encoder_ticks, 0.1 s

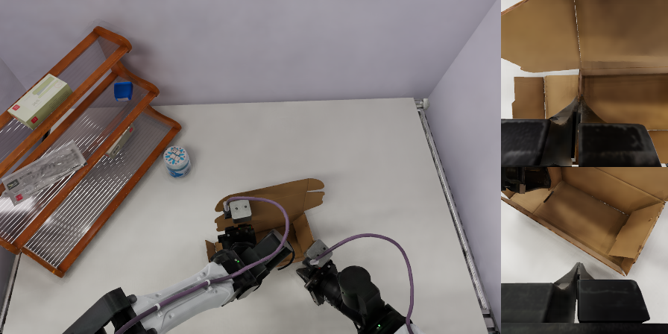R joints 34 70 10 31 -9 -5, 235 -121 40, 64 61 -47, 69 -72 0, 0. L joints -55 110 68 -25 -40 -56, 301 21 37, 69 11 -71, 17 -99 1, 1. Camera 58 13 918, 46 -3 -89, -4 -100 1
2430,2843,2158,2403,1948,1992,0,1425,3303,2826,1768,1596,1410,1

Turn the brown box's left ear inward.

2466,2868,2199,2385,2004,2018,0,1426,3300,2822,1761,1597,1413,0
